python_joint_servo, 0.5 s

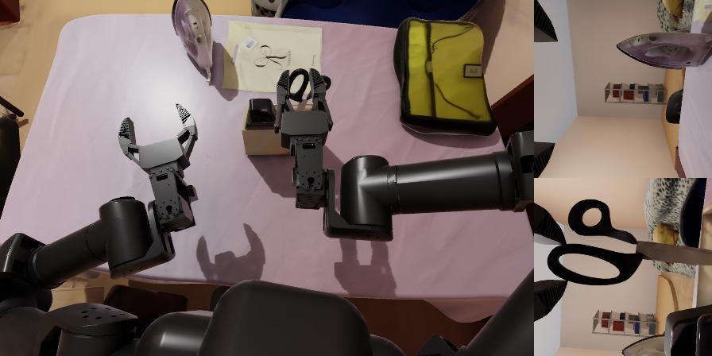R joints 62 -151 -56 -129 83 26 85, 518 -1 325, 99 13 -8, -14 99 -6, 37. L joints -11 60 -24 -150 -117 -19 -88, 448 288 274, 91 41 -4, -41 91 -1, 94. Camera 149 22 852, 29 3 -96, 11 -99 0
right.servo_j([1.085, -2.640, -0.973, -2.259, 1.455, 0.457, 1.484])
right.gripper.move(0.037)
left.servo_j([-0.194, 1.040, -0.418, -2.626, -2.051, -0.327, -1.542])
left.gripper.move(0.094)

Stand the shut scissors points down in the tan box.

right.servo_j([1.160, -2.673, -0.934, -2.221, 1.541, 0.497, 1.515])
right.gripper.move(0.000)
